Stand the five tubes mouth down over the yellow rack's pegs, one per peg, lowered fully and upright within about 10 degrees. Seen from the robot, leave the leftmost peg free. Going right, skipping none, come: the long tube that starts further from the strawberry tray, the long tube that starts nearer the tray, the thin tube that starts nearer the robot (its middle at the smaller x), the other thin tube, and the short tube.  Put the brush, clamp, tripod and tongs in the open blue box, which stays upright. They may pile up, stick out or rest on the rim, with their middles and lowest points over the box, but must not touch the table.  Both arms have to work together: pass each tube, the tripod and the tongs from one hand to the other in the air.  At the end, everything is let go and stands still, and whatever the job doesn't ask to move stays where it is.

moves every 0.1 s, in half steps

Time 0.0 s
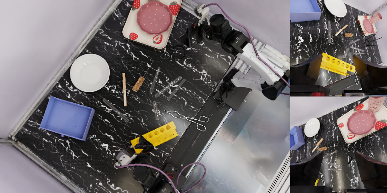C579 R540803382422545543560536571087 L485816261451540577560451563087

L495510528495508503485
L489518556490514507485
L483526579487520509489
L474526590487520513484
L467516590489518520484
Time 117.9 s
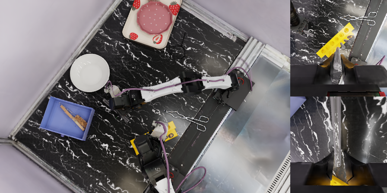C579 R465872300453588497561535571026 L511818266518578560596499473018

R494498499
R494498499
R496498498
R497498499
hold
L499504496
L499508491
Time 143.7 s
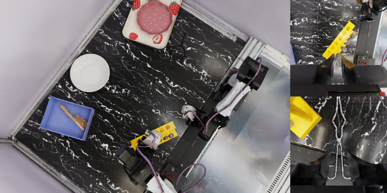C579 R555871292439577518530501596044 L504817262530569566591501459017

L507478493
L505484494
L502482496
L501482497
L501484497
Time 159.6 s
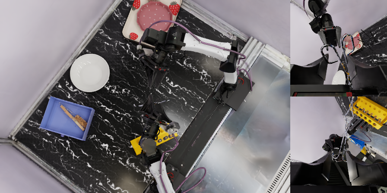C579 R503796319459553426569571513045 L511795306534484592562578491051

R470574467533490480513
R477576462531488479500
R487572470529490478500
R494558480525492480500
R497546485522492483500
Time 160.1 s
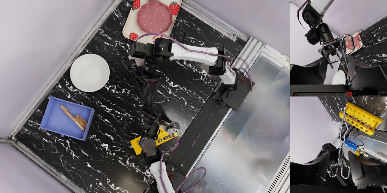C579 R498807311469568433574561528051 L511795306534484592562578491051

R502532492515494487500
R505530494514494488500
R508530494512494489500
R505526494510494490500
R503528491509494492500
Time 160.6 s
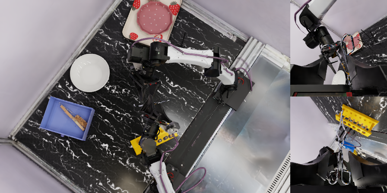C579 R497810309473572436576556532051 L511795306534484592562578491051

R503528491509494492500
R503530491509494492500
R503522493507494493500
R505518497505496494500
R506514501505496494500
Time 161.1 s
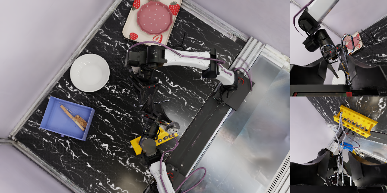C579 R497812307477574437577554535051 L511795306534484592562578491051

R508512504504498495500
R508512504504498495500
R507514503504496495500
R507514503504496495500
R506512501
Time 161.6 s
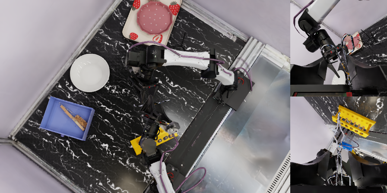C579 R497813307478576438577552536051 L511795306534484592562578491051

R503506501
hold
R500494500
R499496498
hold
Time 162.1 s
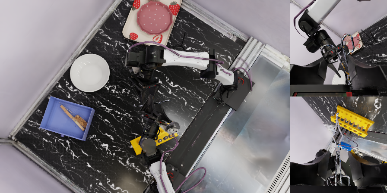C579 R498814308480576439577551538051 L511795306534484592562578491051

hold
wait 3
R493510490498504501500
R490520482497506502500
R489520481497506502500
R491504480497506507500
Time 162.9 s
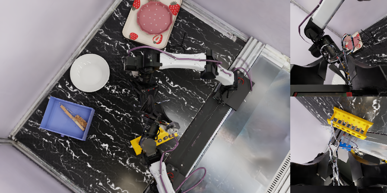C579 R497822305483577438580547538051 L511795306534484592562578491051

R489480483497506514500
R491480487499506513500
R494480487498506511500
R495480489498506508500
R498482489498506508500
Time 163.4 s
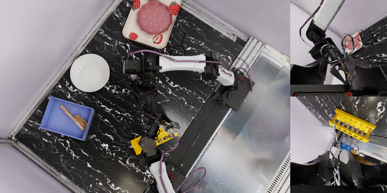C579 R495824303481576438579549537052 L511795306534484592562578491051

R498480489498504508500
R499480491498504508500
R498478494498504508500
R499478496500504507500
R502476499499504506500
